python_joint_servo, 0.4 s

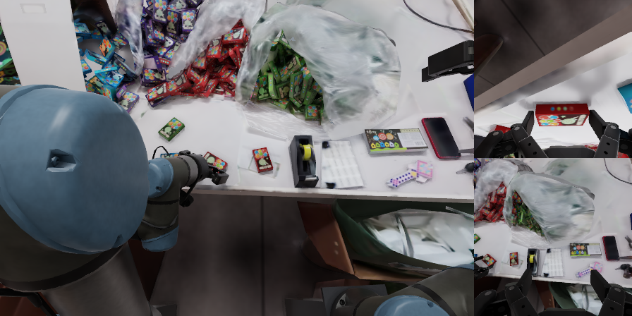R joints -73 -55 -110 -79 83 15, 378 -368 432, 47 -1 -88, -1 -100 1, 88. L joints -96 -116 -146 24 72 205, 433 48 12, 47 -33 -82, 58 81 0, 86. Camera 75 5 747, 46 -4 -89, -5 -100 2
right.servo_j([-1.279, -0.967, -1.926, -1.374, 1.444, 0.265])
right.gripper.move(0.088)
left.servo_j([-1.674, -2.020, -2.556, 0.426, 1.260, 3.571])
left.gripper.move(0.086)

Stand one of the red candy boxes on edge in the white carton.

left.servo_j([-1.674, -2.016, -2.556, 0.422, 1.260, 3.571])
left.gripper.move(0.075)
